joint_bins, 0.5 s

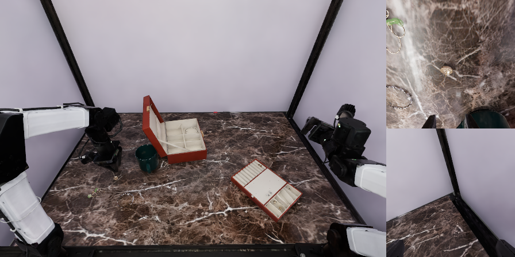R joints 0 59 26 23 15 18, 354 -463 223, 93 -31 -18, -35 -90 -25, 96. L joints -15 100 71 -61 7 -106, 294 301 72, -3 -13 -99, 100 1 -4, 30. Camera -166 5 652, 76 0 -65, -1 -100 0

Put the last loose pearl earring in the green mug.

128 128 128 128 128 128 255 128 131 116 139 123 128 82
